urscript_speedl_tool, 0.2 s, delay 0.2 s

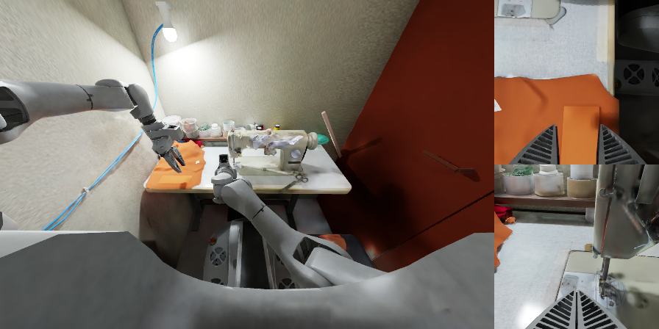R -113 506 601, -9 47 88, 99 0 11, 0. L -334 448 533, 21 98 1, 3 0 -100, 45. Base. Camera 544, 0 63 78, 100 0 0

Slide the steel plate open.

speedl(in_tool([0.007, 0.001, 0.002, 0.00, 0.02, 0.00]), a=5) # right
rq_move(255) # right
speedl(in_tool([0.000, 0.000, 0.000, 0.00, 0.00, 0.00]), a=5) # left
rq_move(162) # left
set_base([0.000, 0.000, 0.00])
